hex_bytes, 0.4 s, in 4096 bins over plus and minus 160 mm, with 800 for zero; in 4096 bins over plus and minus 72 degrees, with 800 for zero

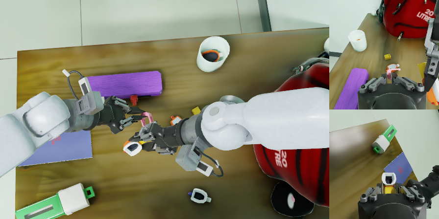R -72 1058 223, -68 73 4, -65 -63 42, 33. L -55 1096 308, 68 71 20, 27 1 -96, 11. Camera 1229, 0 96 28, 100 0 0

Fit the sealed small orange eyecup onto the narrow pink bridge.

43976B65763170A5B0FFF800800800800800800FFF
